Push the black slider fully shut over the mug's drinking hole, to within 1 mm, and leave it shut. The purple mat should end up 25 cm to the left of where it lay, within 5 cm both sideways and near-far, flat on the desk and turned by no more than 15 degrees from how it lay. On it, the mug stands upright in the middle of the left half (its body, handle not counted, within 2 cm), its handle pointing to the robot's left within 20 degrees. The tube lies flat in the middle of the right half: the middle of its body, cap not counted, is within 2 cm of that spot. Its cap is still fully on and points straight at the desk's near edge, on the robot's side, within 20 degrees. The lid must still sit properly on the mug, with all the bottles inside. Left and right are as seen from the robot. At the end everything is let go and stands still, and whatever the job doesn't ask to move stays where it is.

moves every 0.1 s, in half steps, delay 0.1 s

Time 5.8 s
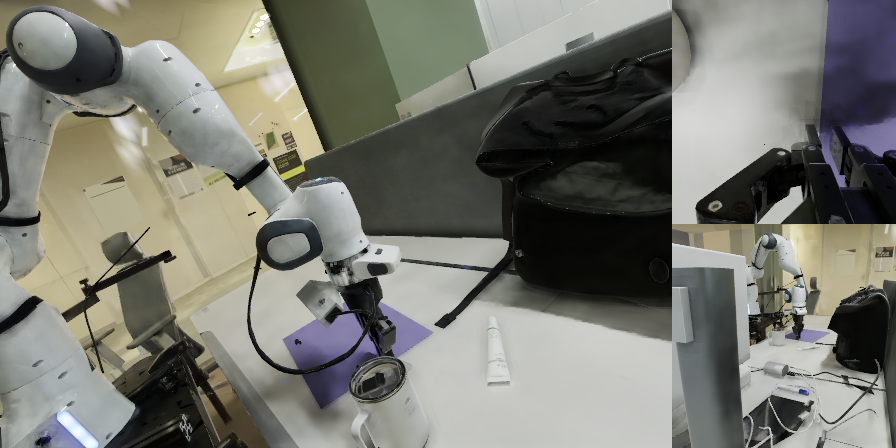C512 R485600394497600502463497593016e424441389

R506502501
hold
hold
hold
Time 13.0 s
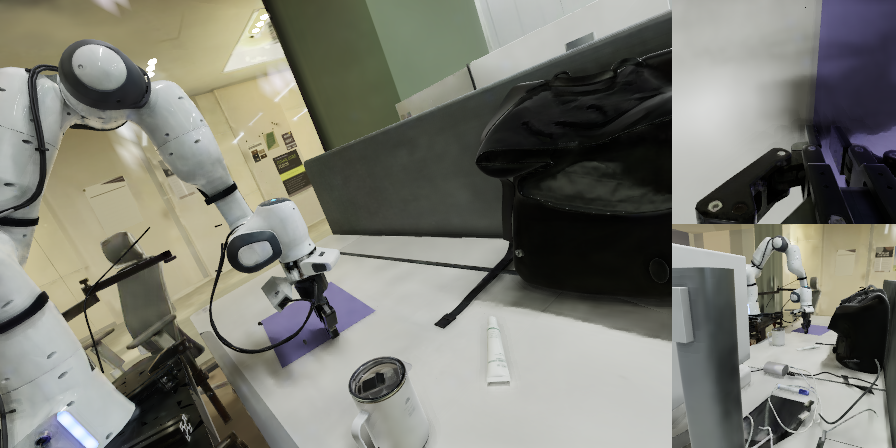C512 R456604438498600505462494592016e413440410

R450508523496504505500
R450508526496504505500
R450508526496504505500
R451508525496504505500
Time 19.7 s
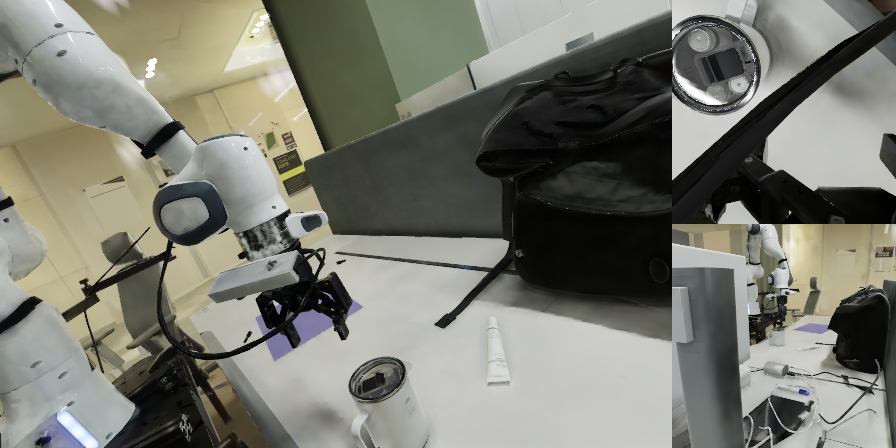C512 R466572371501600499405501532088e398416376

R555512402502458503500
R543510432502468503500
R531508458501474502500
R519506486503482500500
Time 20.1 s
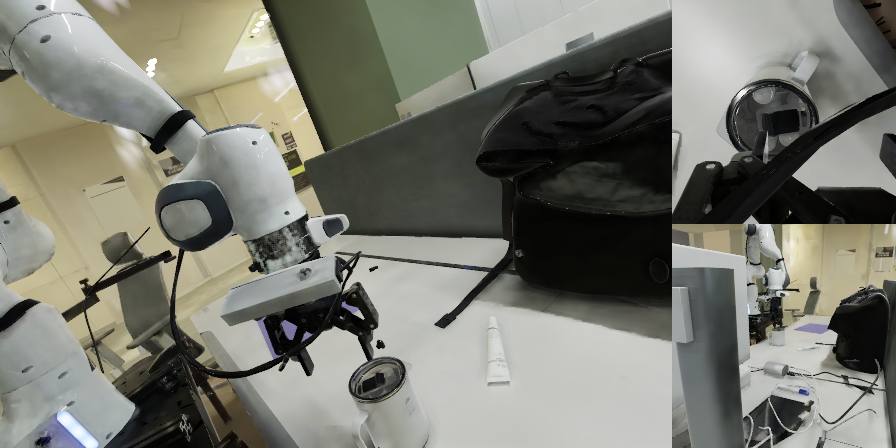C512 R473574355500600499401501516088e404418371

R511502502503488500500
R506500508504490502500
R503498508503492500500
R503496505503494500500
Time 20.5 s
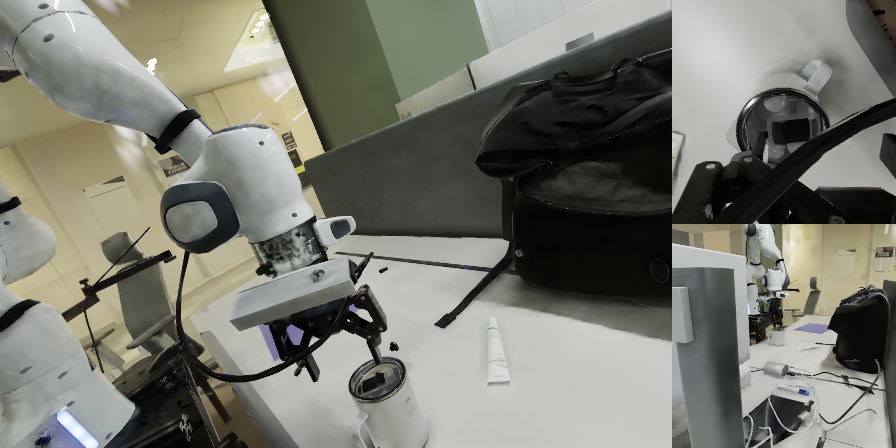C512 R474575354500600499401500512088e405419369

R502498503503494500500
hold
hold
hold
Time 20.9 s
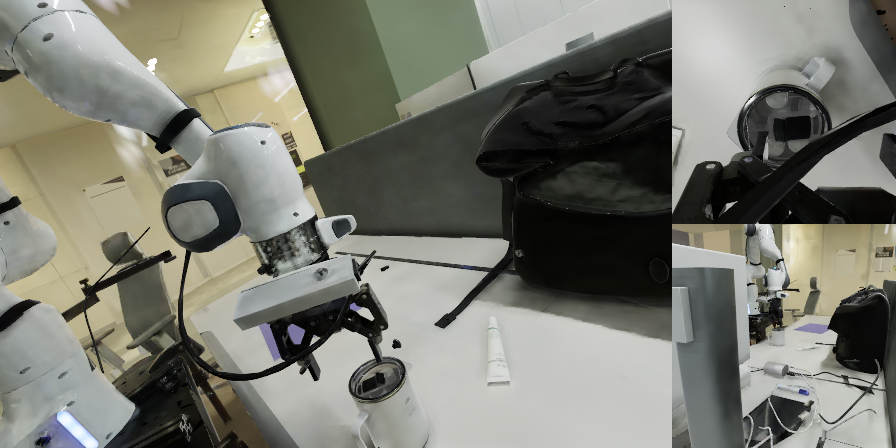C512 R475574354500600500400500510088e405419369

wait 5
R501508502
R505516504
R508530504
R510540503
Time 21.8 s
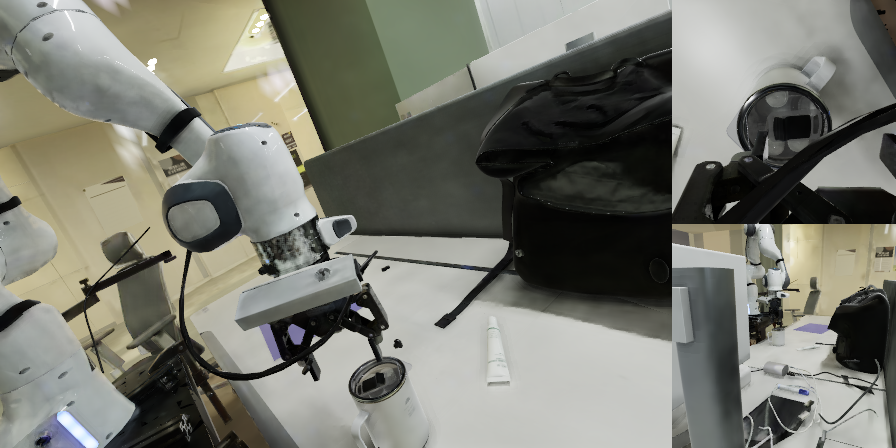C512 R475575354499600500400499509088e406420369

R511544502
R513544498
R512540496
R512536496
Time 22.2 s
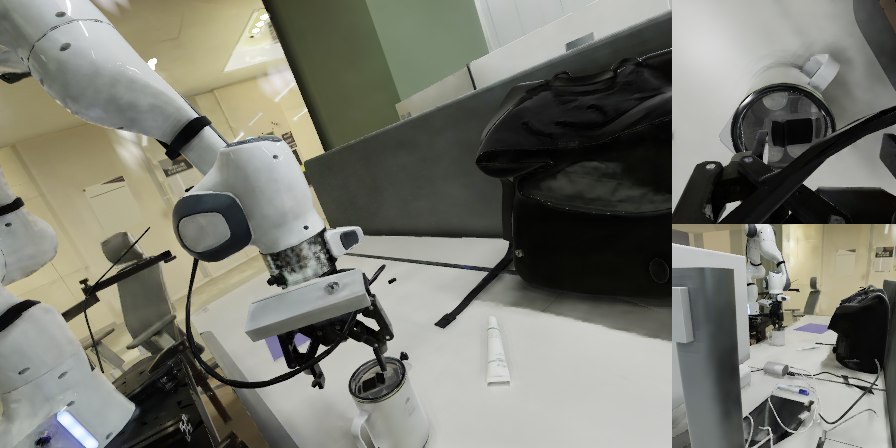C512 R475580355498600500400498509088e409422369

R512526496
R510518497
R510510497
R510506497
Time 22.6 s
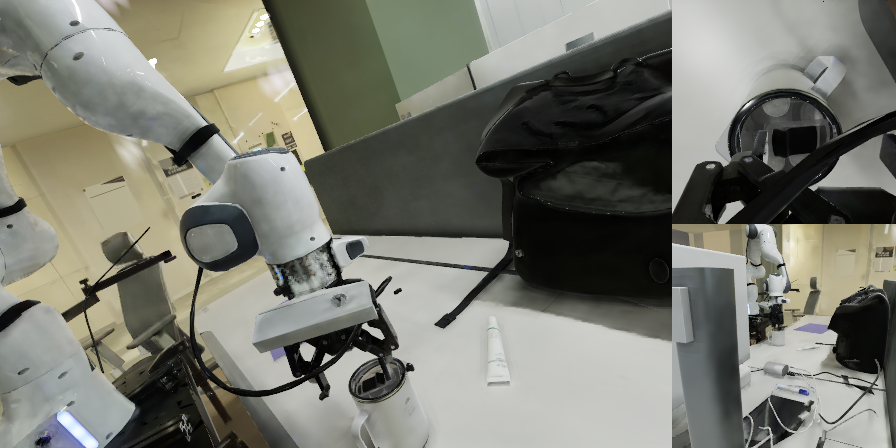C512 R475583355498600500400498509088e412425368

R508506497
R508506497
R505506497
R502504499
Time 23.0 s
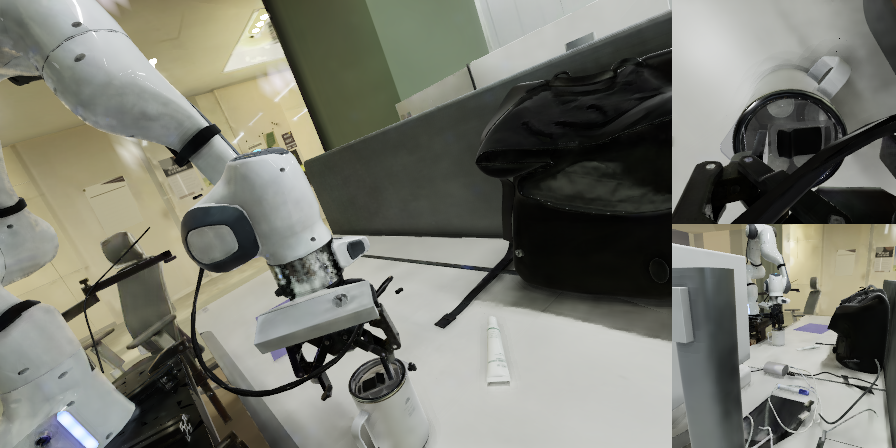C512 R476583355499600500400499509088e413425368

hold
hold
hold
hold
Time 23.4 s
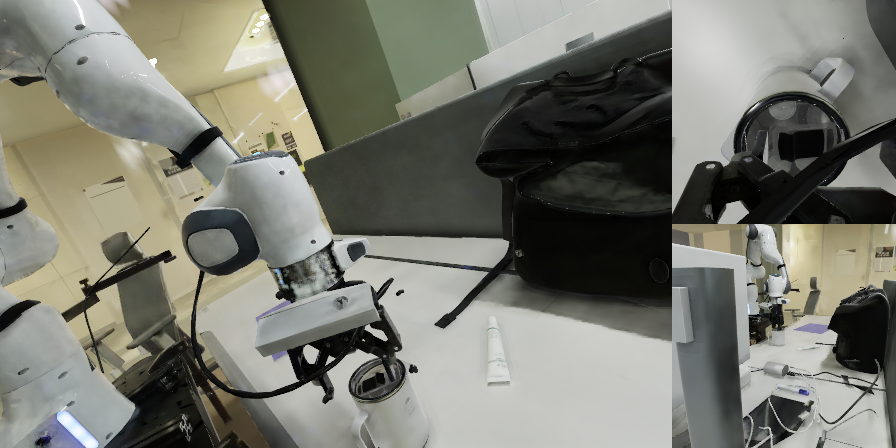C512 R476584355500600500400500509088e413425368

R496498501
R491498501
R486498501
R481500501
R477498502
R475498503
R475496503
R474494501
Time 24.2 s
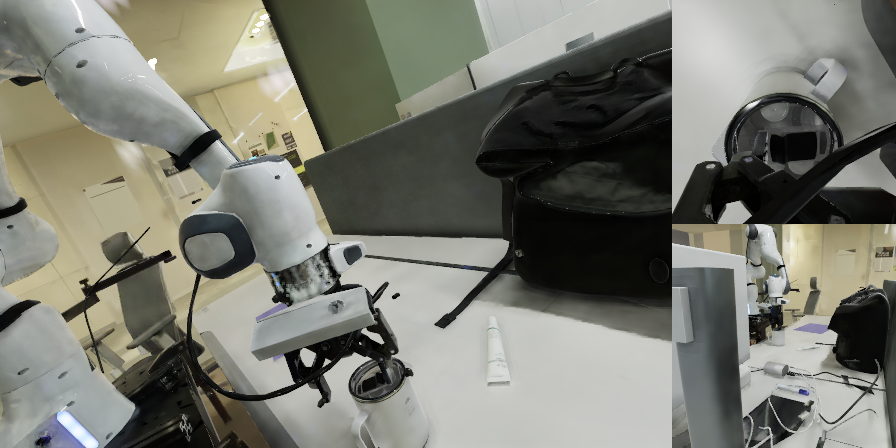C512 R475585355500600500400500509088e413425368

R475494503
R475494503
R478494504
R480494502
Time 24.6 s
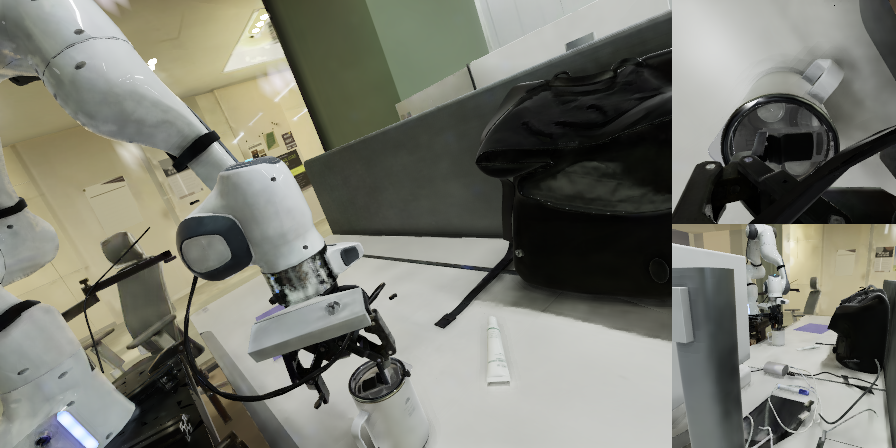C512 R474585354501600499400501509088e413425368

R480494502
R480494502
R481494504
R485494503
R492494503
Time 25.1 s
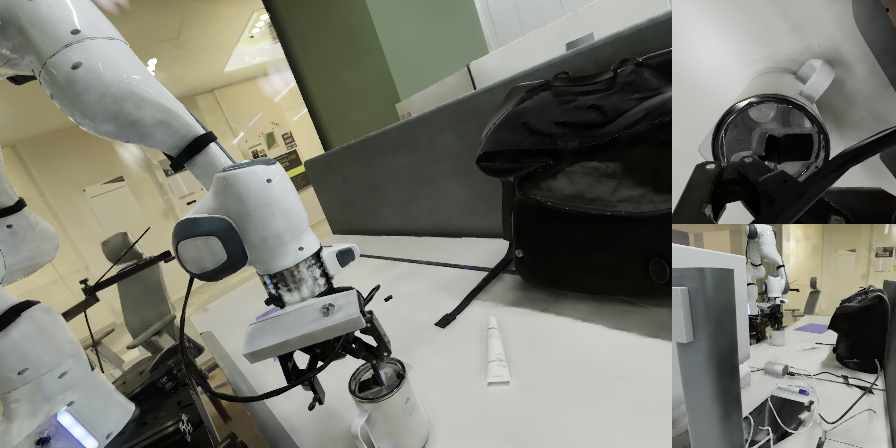C512 R471584355500600500400500510088e412424368

R498494501
R504494499
R506496501
R507498500
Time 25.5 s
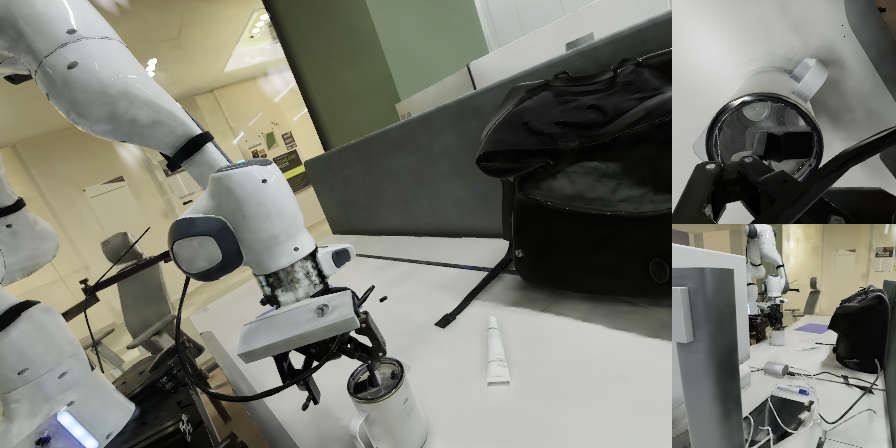C512 R471584355500600500400500510088e411424368

R504498499
R504500499
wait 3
R504500499
R504500499
hold
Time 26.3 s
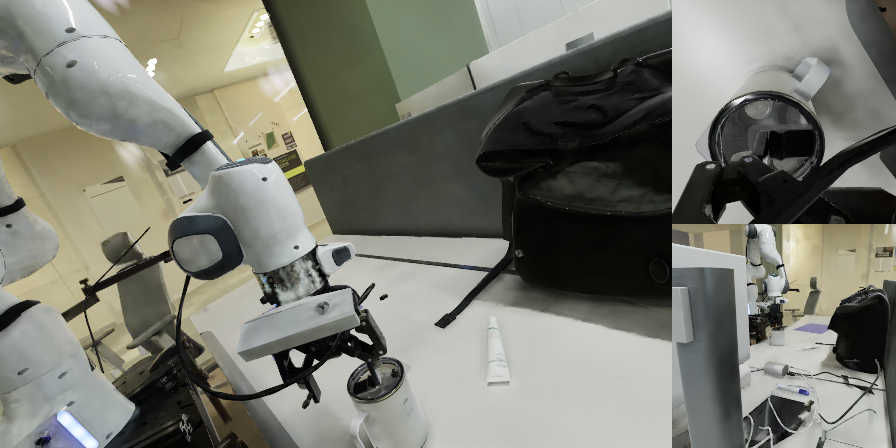C512 R471584355500600500400500509088e411424368

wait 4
R500492497
R502480499
R506458498498504501500
R510440497500510503500
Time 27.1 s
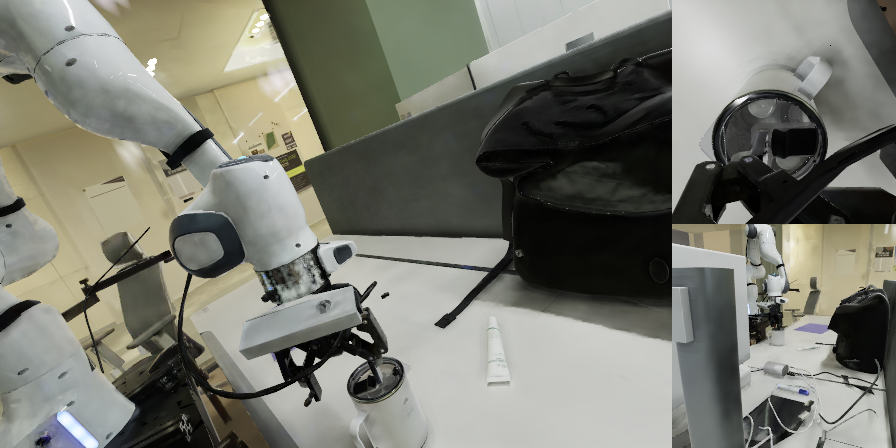C512 R472582355500600500400500510088e410423368

R520446500495530506500
R528458505493550510500
R536476509488568514500
R544490510484578516500
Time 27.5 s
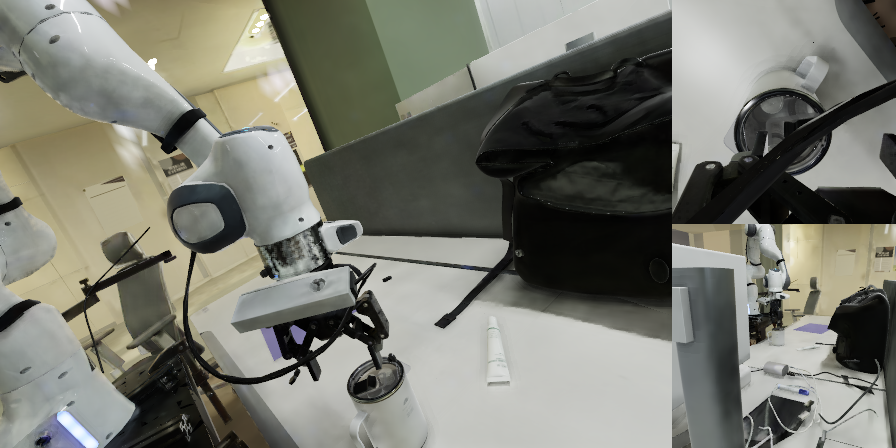C512 R475575355495600500404495529088e407421371

R549498507480582517500
R553506501476584517500
R555512498473586517500
R558514495470586517500
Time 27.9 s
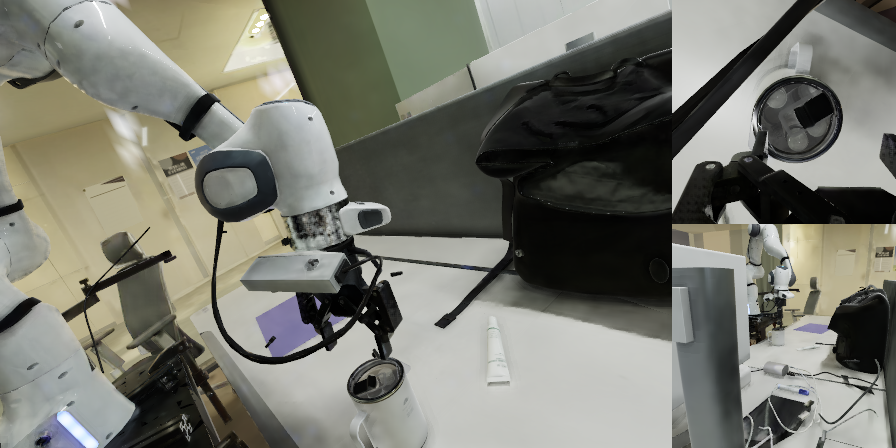C512 R481572358486599498425491565088e410423376

R556514492469578515500
R554514493471570514500
R544516493474554509500
R534516493477540506500
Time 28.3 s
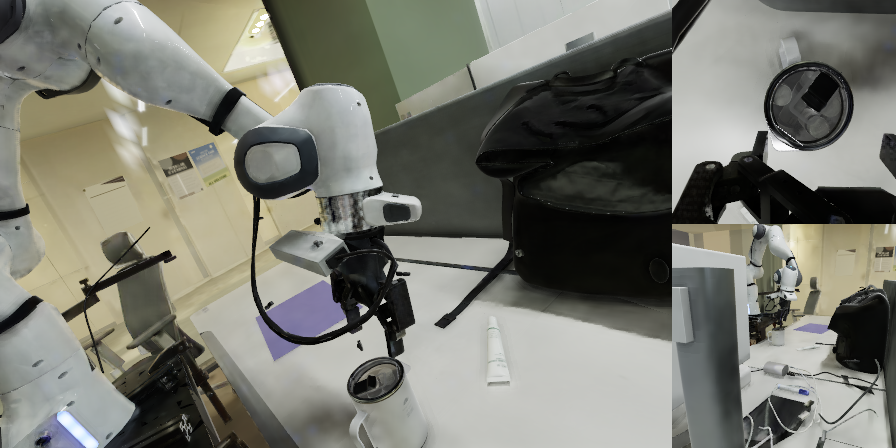C512 R486572358478597494450494586088e414427380

R521516492484526504500
R514514492490516503500
R510512493491510501500
R508510494493506500500
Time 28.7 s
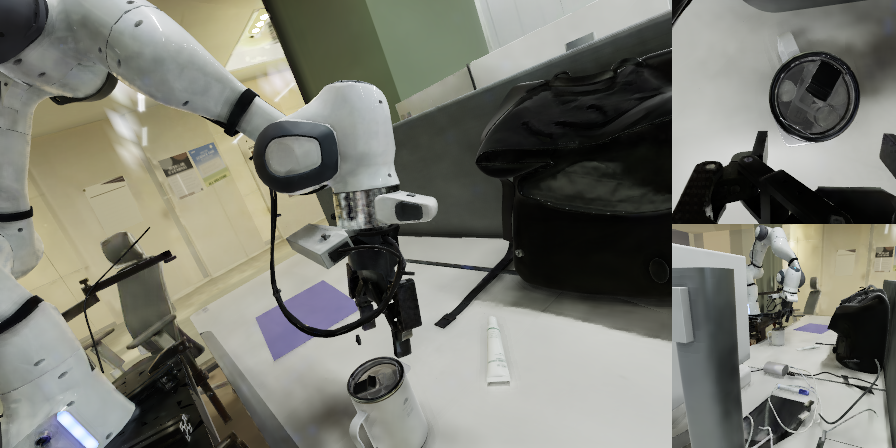C512 R489572357474596492461497592088e417431382

R508508497493506500500
R506508498493506500500
R506508498494504499500
R504508499
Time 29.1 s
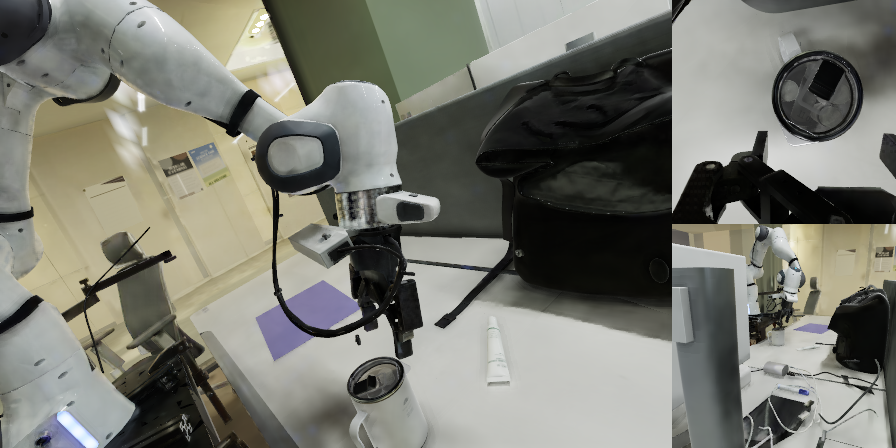C512 R489573357474596491463499593088e418431383

R502506499
R503502498
hold
hold
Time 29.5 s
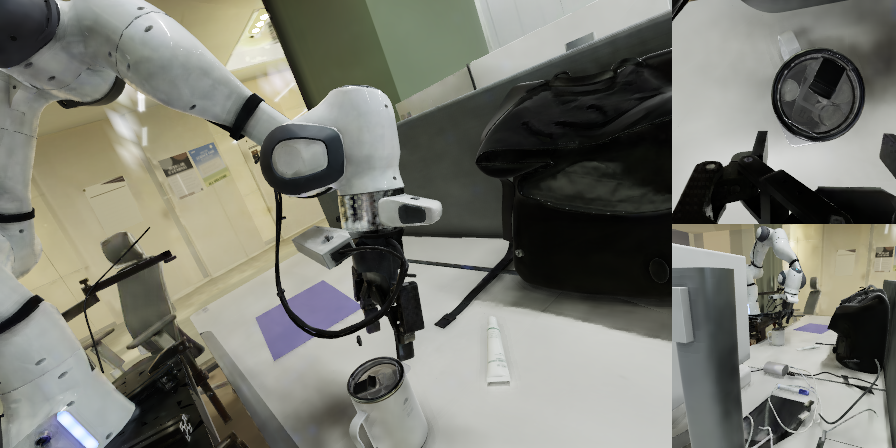C512 R490574357474596490463500593088e419432384

hold
hold
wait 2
R500508500
R501518502
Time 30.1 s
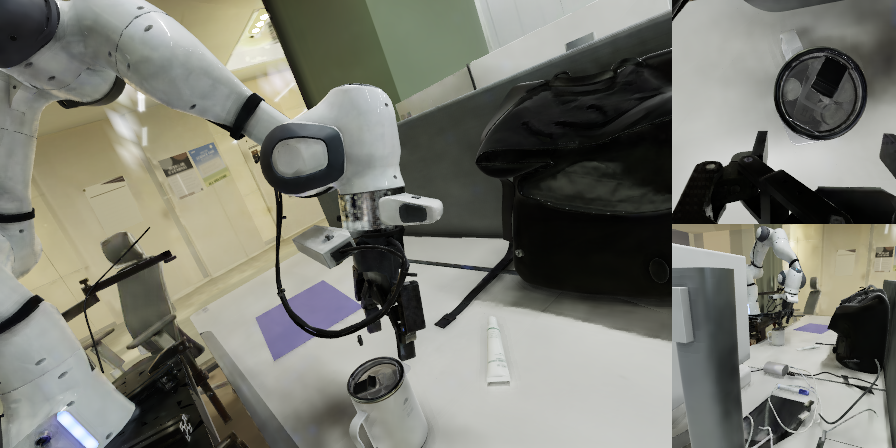C512 R490574357474596490464500593088e419432384

R501540502
R501560502
R500576503
R500584503
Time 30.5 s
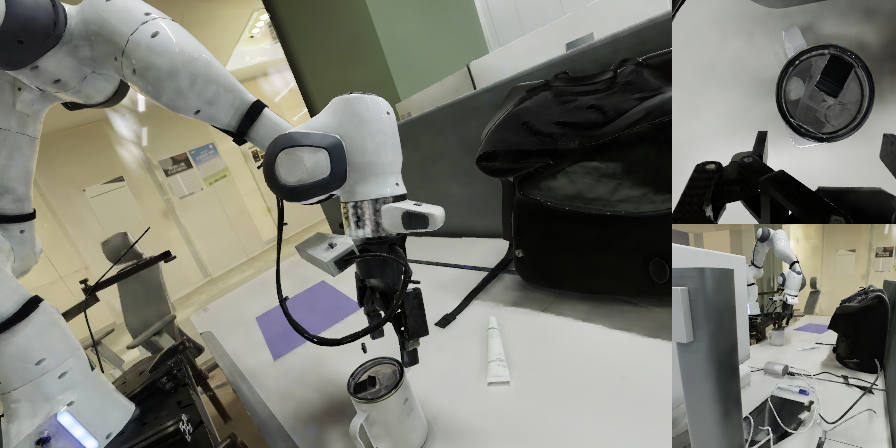C512 R490579356475596488463502593088e421435385

R496576501
R493564497
R487544495
R482528496
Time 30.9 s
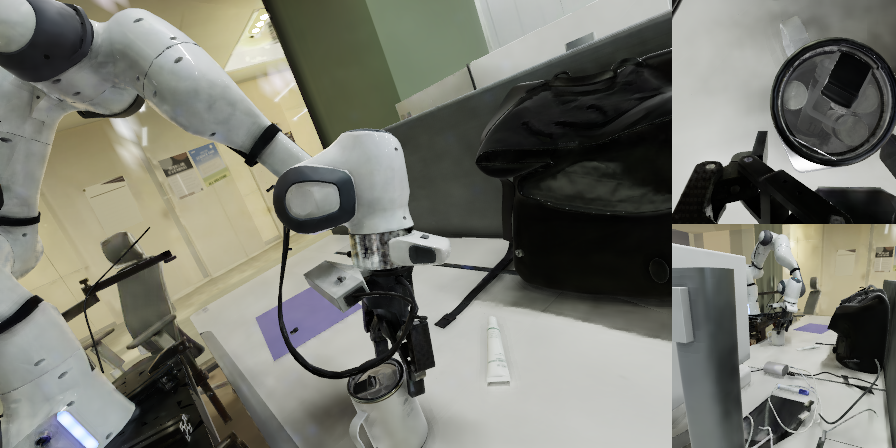C512 R488588356474596488463502593088e424440385

R475516496
R468510496506498501500
R463508497506498501500
R463504497507498500500
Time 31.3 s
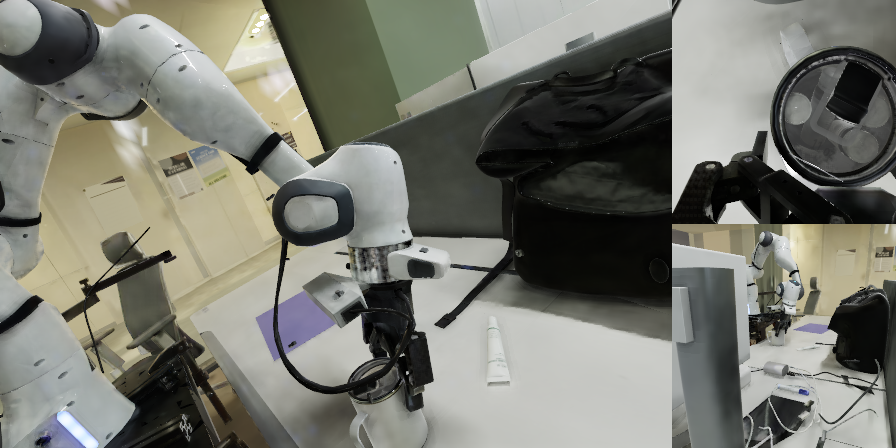C512 R486591354474596487464503593088e425441385

R472500498507498500500
R478496501507498500500
R485492503507498500500
R489490505506498498500
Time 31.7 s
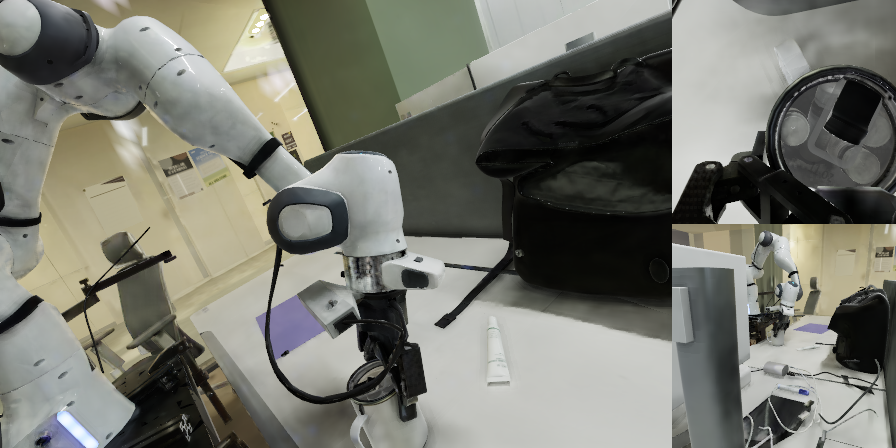C512 R483592353473596487464503593088e425441385

R489490505506498498500
R489490505506498498500
R489492505507498500500
R492492506506498498500
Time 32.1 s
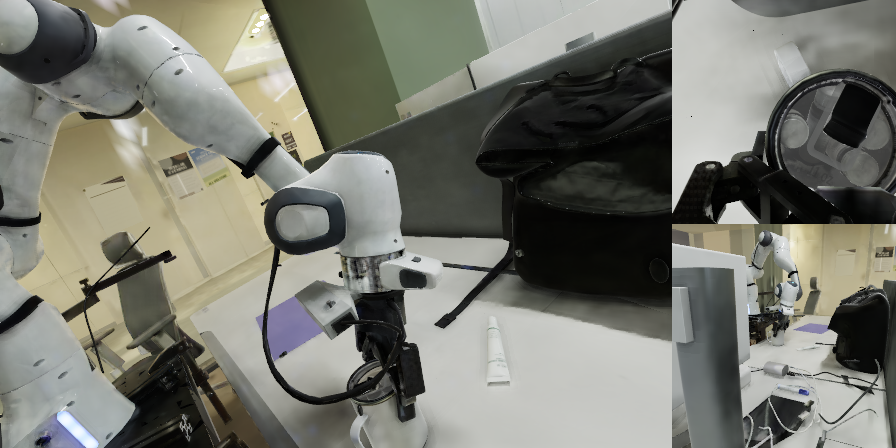C512 R483592353474596488464502593088e425440385

R496496505
R498498504
R500502503
R501504502
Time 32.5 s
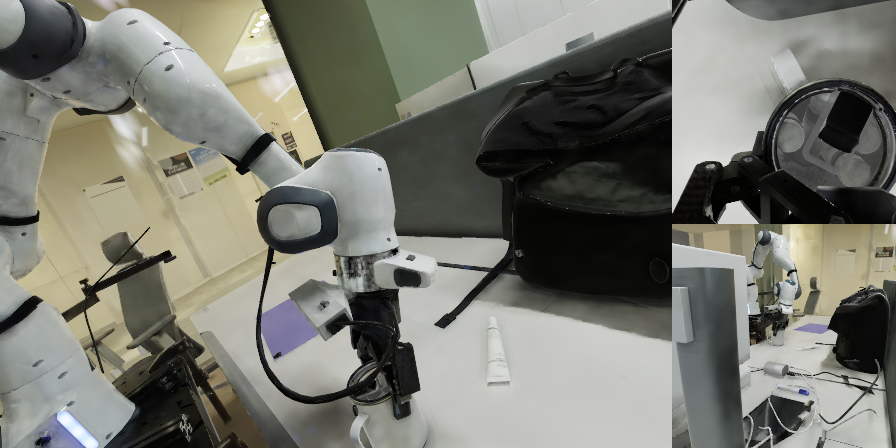C512 R482590354475596490463500593088e424438383

R501504502
R501504502
R501504502
R501504502
R501504502
R501504502
R500504500
R502504499
R502504499
R502504499
R502504499
R502504499
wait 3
R504500499
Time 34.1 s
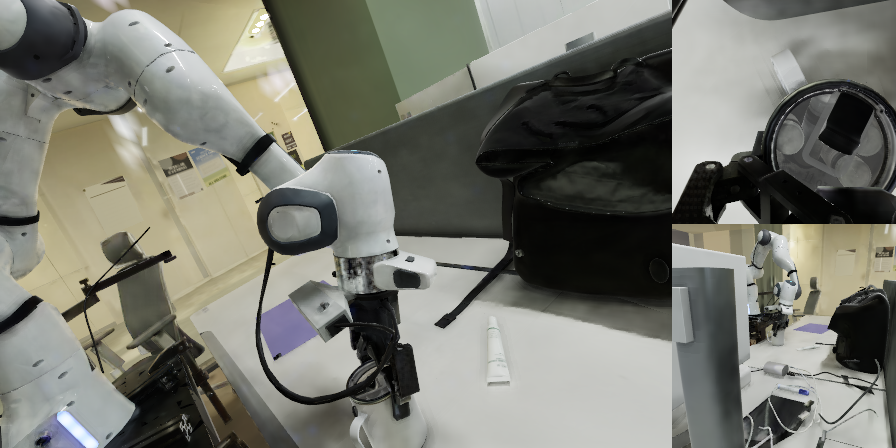C512 R481591354474596490463500593088e424438383

R504498499
R503498498
hold
hold
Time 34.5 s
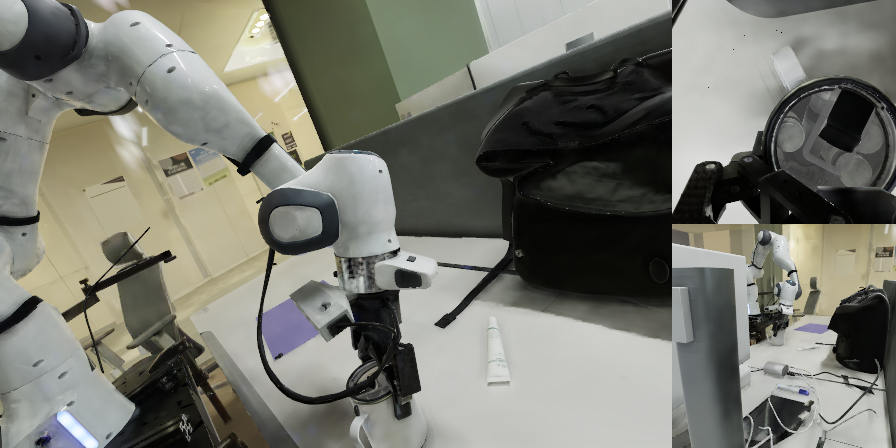C512 R482591354475596490463500593088e424439383

hold
hold
R499498498498500501460
R499498498498500501460
R499498498498500501460
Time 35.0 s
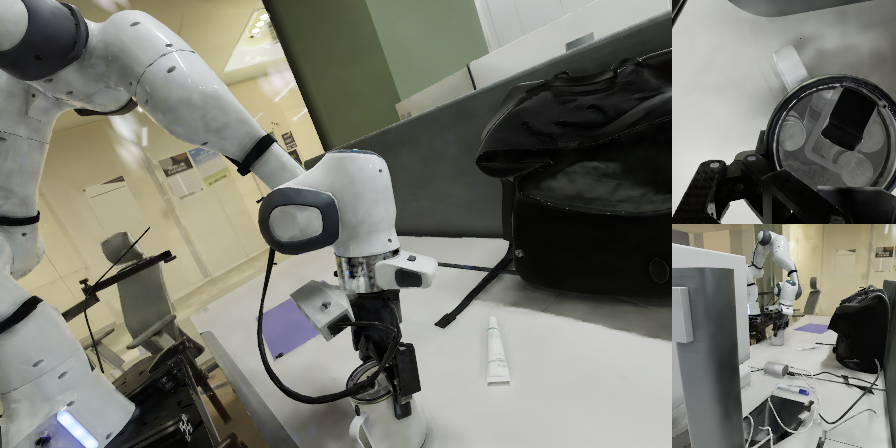C512 R482591354475596490463500593085e424439383

R499498498498500501460
R499498498498500501460
R499498498
R499498498
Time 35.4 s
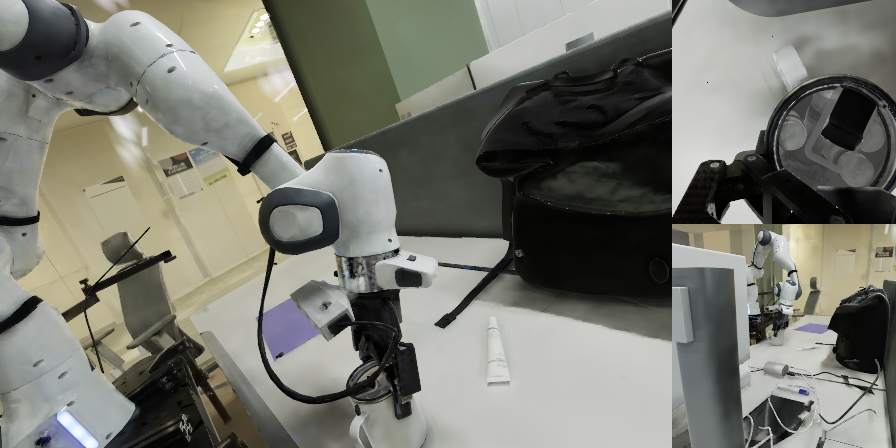C512 R482591354475596490463500593085e424439384

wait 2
R499492498
R499484498
R498464497
R499444498
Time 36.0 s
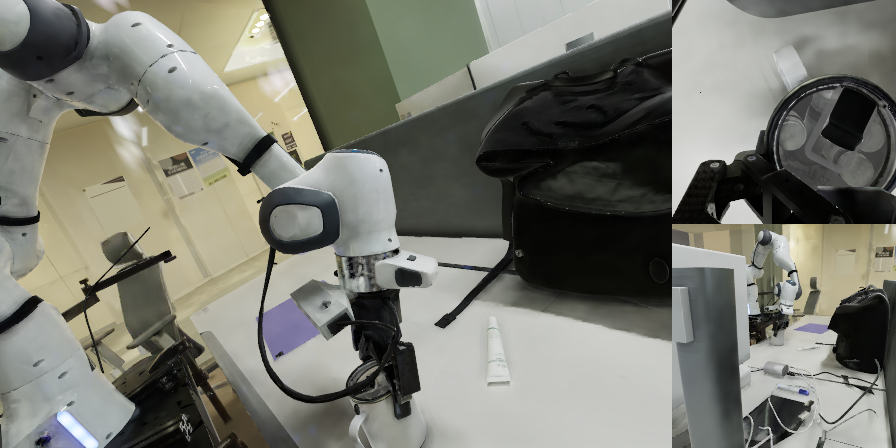C512 R482591354474596489463501593085e424438384

R500438500
R500436503
R499444506
R496456505
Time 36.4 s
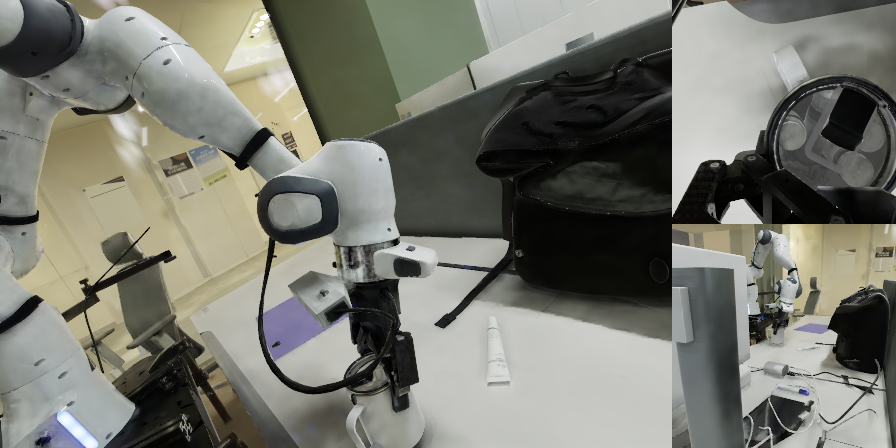C512 R482587353474596488463501593085e423437384

R492466503
R490472503
R490474503
R491476504
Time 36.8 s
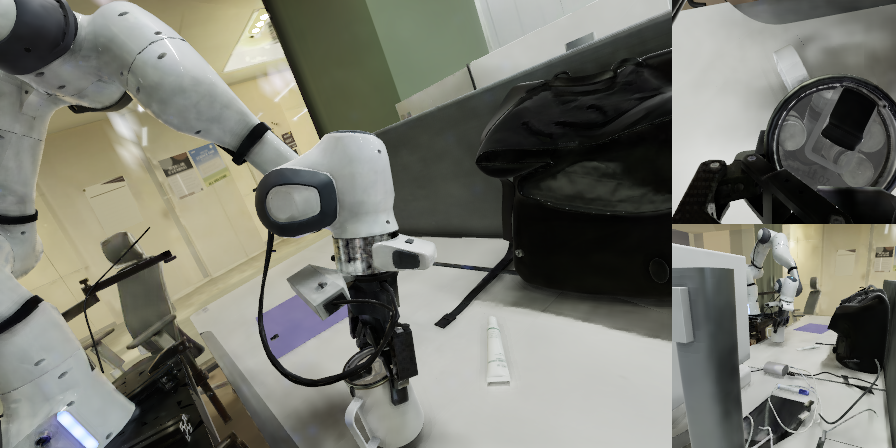C512 R483585354474596488463501593085e421435384

R492480503
R495486503
R497494500
R500502500
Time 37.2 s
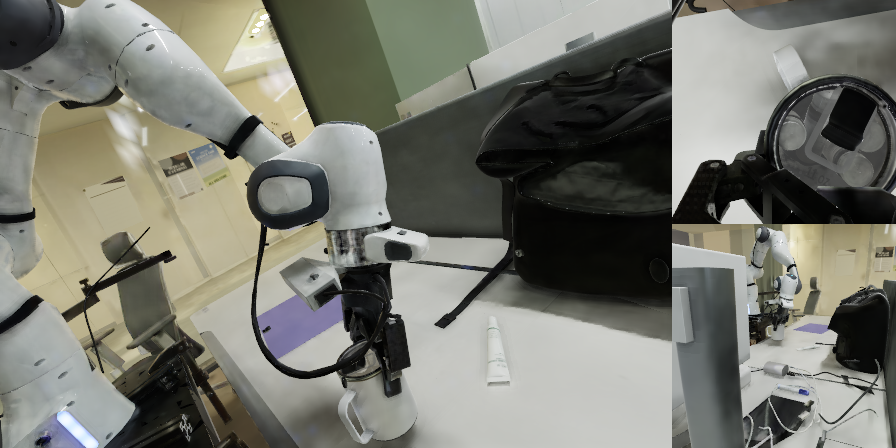C512 R482581354474596489463500593085e419433383

R502506499
R503508498
R503508498
R506506498
R502504506500504500490
R499500516500508500490
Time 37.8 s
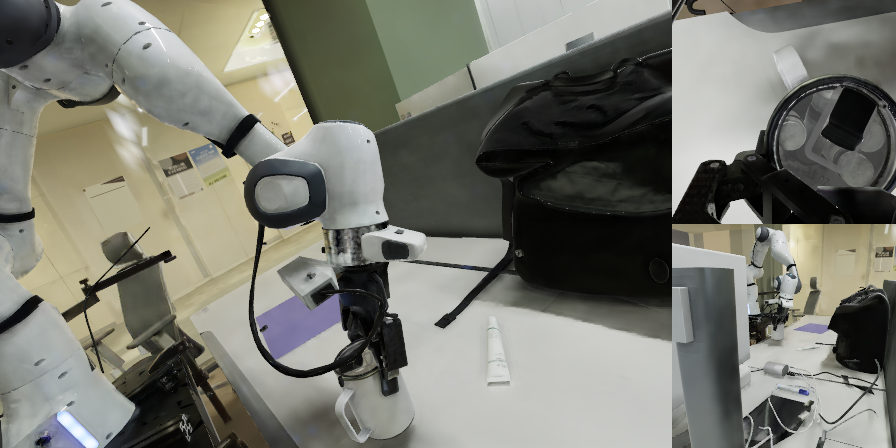C512 R481581354474596489463500593085e419432383

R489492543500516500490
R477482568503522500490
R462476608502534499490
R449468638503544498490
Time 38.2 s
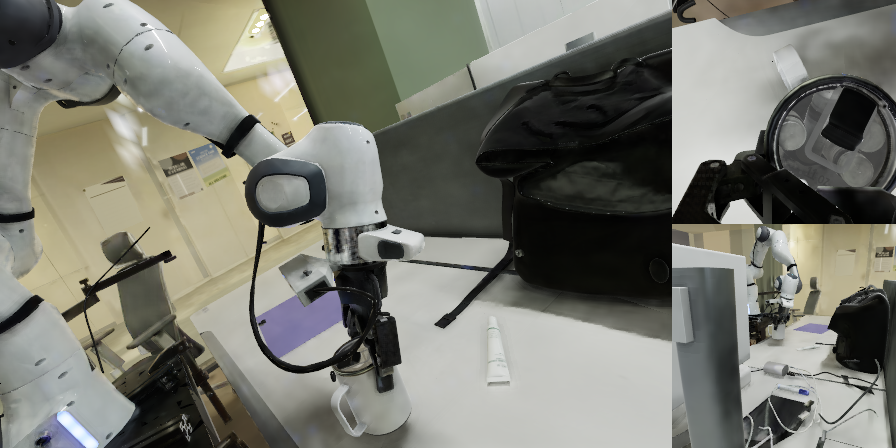C512 R480581359473596490472502596085e417431385

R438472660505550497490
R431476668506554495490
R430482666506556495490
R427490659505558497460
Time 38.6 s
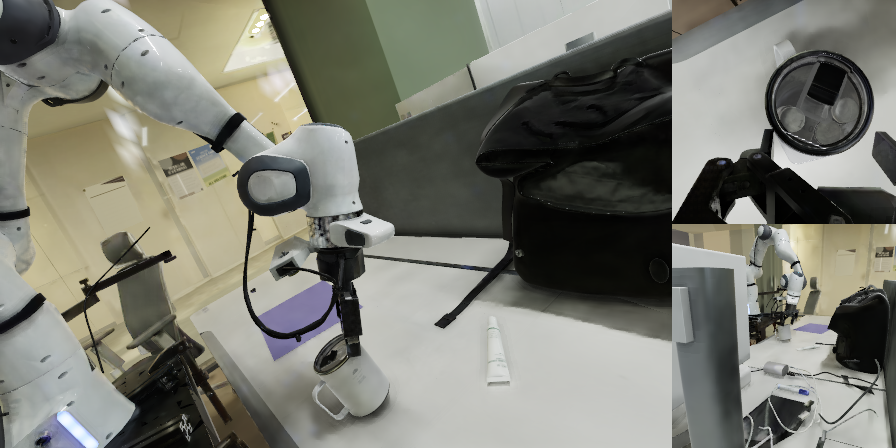C512 R472577383473596498497502600070e410427390

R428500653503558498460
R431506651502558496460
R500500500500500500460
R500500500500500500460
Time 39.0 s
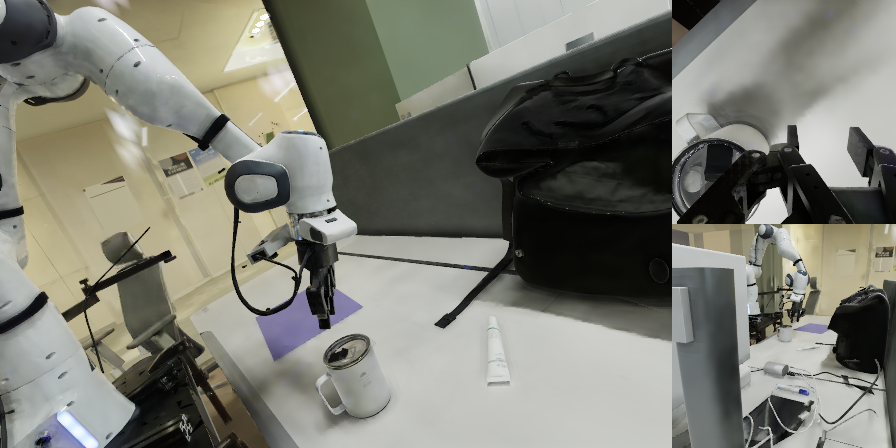C512 R463576404473596504519501598035e405423394

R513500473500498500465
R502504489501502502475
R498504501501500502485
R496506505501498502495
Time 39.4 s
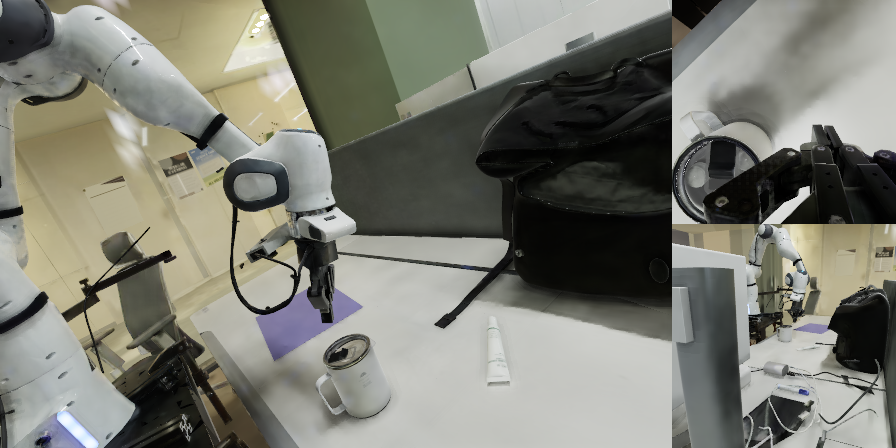C512 R465576400474596504519501598003e404423393

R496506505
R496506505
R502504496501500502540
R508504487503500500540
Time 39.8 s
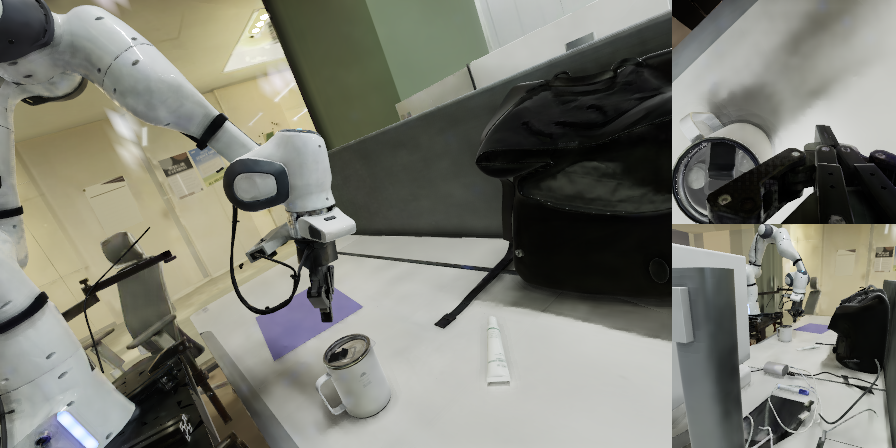C512 R465576400474596504519502598002e404423393

R524502461503502500540
R538500436504504502540
R556498403504506502540
R568500382504508502540
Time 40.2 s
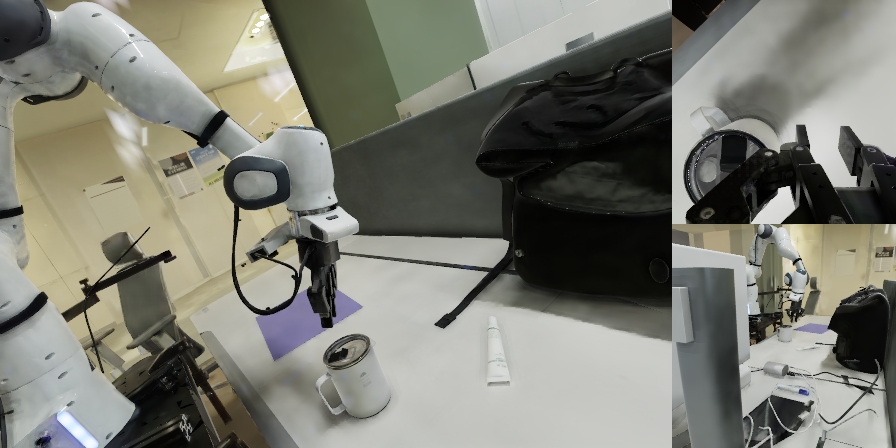C512 R468574394473596505521501598040e406423391

R568504382502508503540
R563508393502506503539
R550512422501502502529
R539516448500500503521
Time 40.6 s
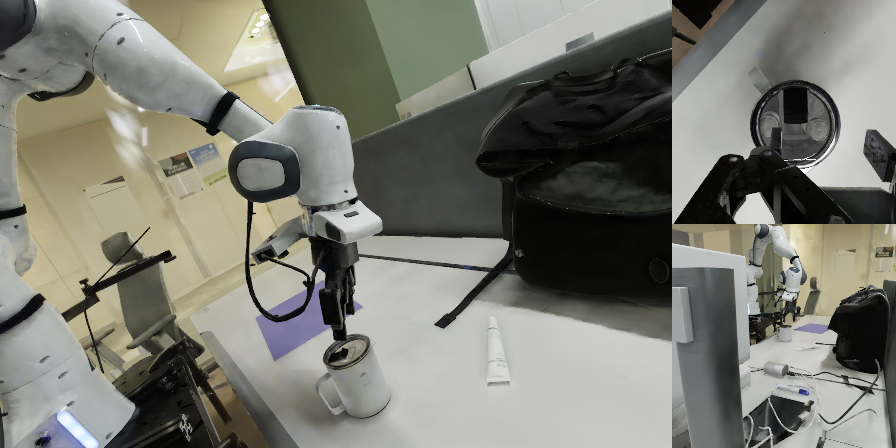C512 R476572378473596508526499597077e410425386

R525518473500498503511
R515518487
R510516493
R507514493
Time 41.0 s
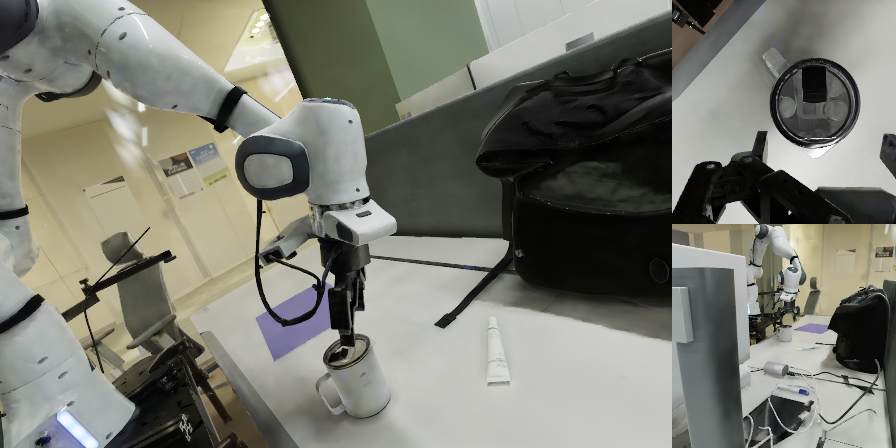C512 R479572375473596509527499596088e412426385

R507514493
R507514493
R505512494
R504510495
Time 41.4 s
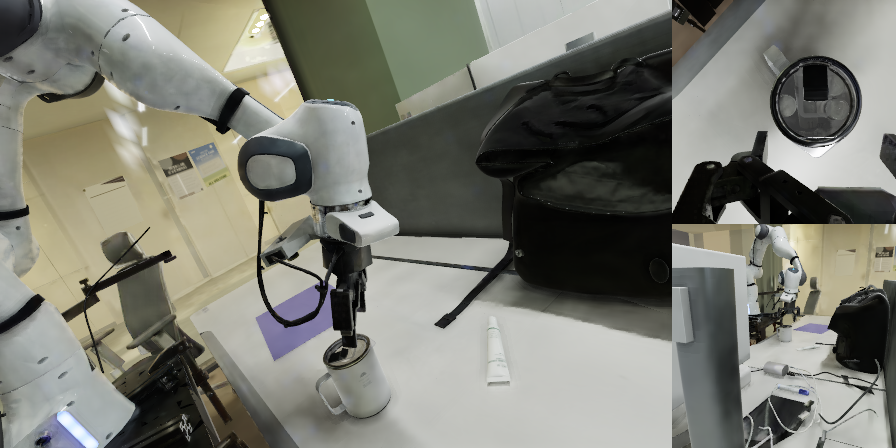C512 R479573375472596508526499597088e413427385

R504506495
hold
hold
R500496503
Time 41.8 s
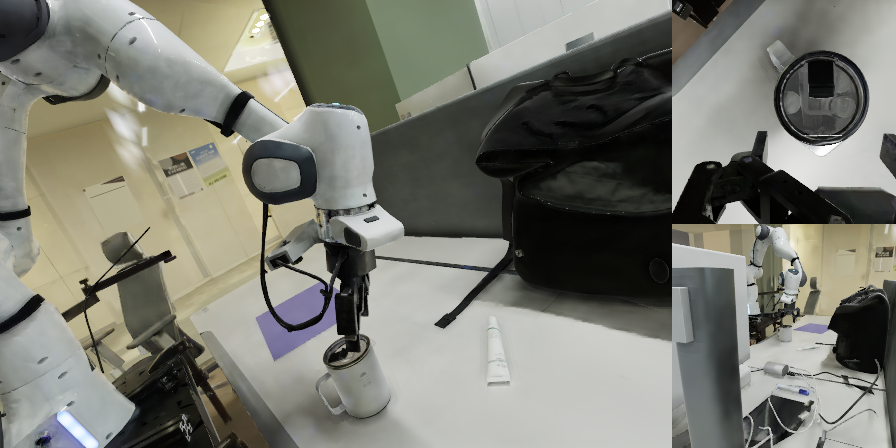C512 R480575374472596507525500597088e414428386

R498496504
R498496504
R498496504
R498496504
R498496504
R498496504
R498496504
R498498504
R498498504
R497498502
R497498502
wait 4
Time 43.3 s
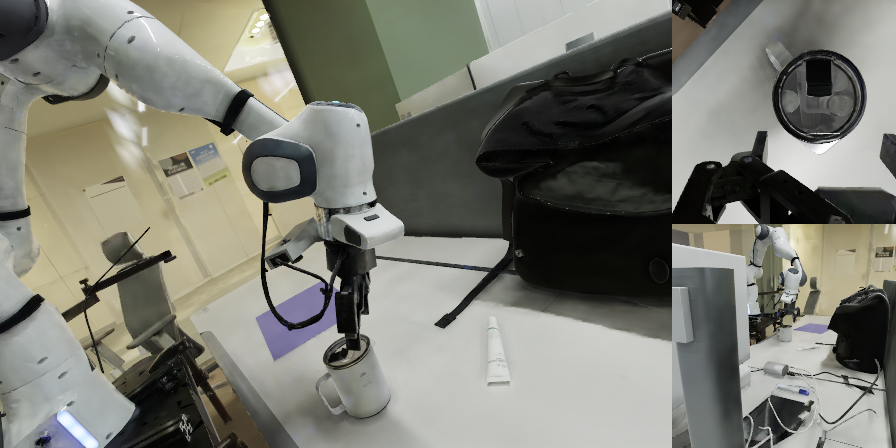C512 R480574374472596508525499597088e414428385

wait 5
R504510499
R506520501498500497500
R507540503
R508562501495502496500
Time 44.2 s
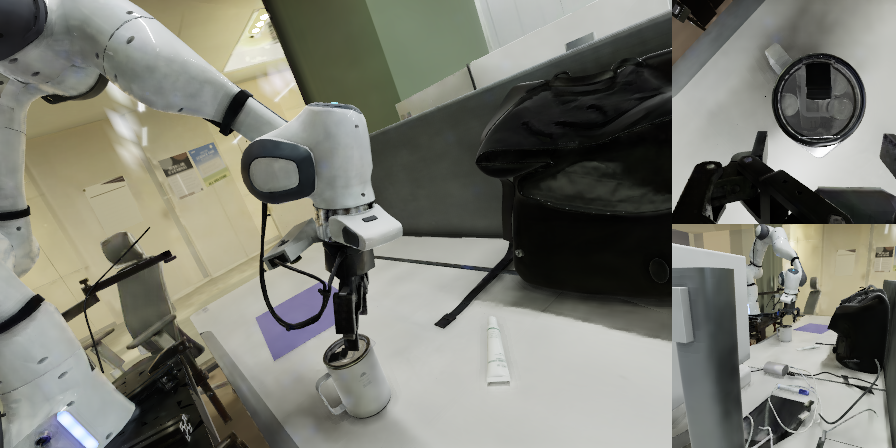C512 R479575375472596508525499597088e414428386

R509578499
R508590497
R501584494
R497574495
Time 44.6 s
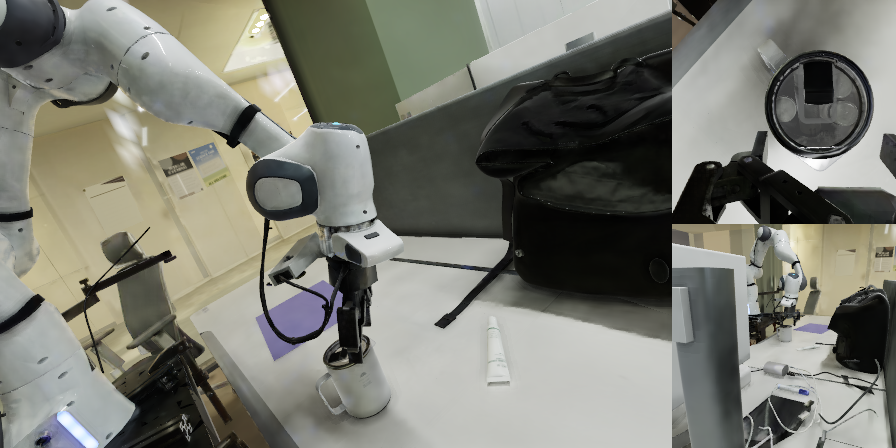C512 R478583376473596507526500597088e417431387

R493556497
R489540498
R483528500
R478520501
